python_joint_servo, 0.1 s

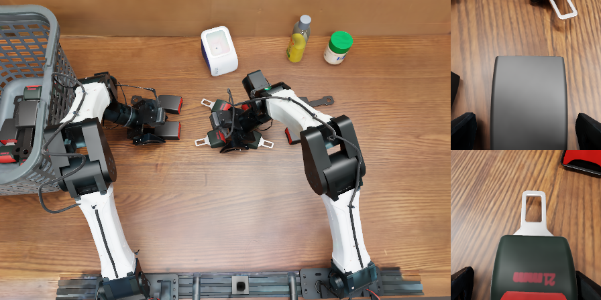R joints 21 139 101 -47 -47 -81, 396 34 14, -18 71 -69, 97 24 -1, 68. L joints 10 141 107 -69 45 109, 430 203 22, -4 -72 -69, -100 8 -2, 72. Camera 35 46 888, 35 -3 -94, -4 -100 1
right.servo_j([0.362, 2.422, 1.767, -0.824, -0.815, -1.417])
right.gripper.move(0.068)
left.servo_j([0.181, 2.458, 1.859, -1.197, 0.778, 1.903])
left.gripper.move(0.072)

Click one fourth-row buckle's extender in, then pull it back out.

right.servo_j([0.363, 2.482, 1.783, -0.819, -0.782, -1.406])
right.gripper.move(0.030)
left.servo_j([0.182, 2.521, 1.851, -1.184, 0.748, 1.894])
left.gripper.move(0.032)
